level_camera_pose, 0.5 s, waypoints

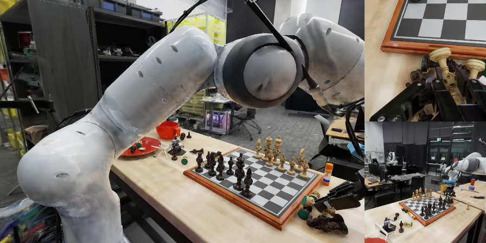R 381 358 473, -64 69 33, 60 18 78, 24. Camera 398, 0 25 97, 100 0 0
R595590368436569533560518578024

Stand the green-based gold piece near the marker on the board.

R590555382456587522567515573000
